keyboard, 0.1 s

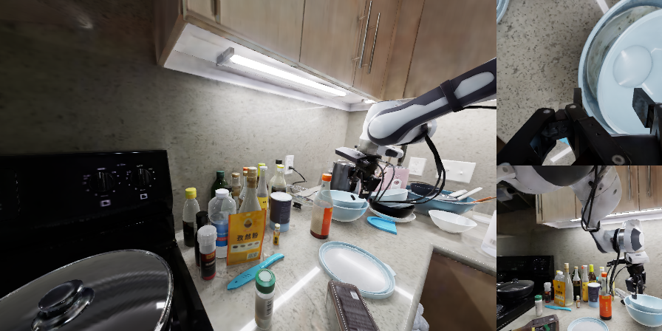R 454 230 605, -3 99 13, -4 -13 99, 54. Camera 393, 1 21 98, 100 -3 0

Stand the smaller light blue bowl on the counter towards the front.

> f6 w1 x27
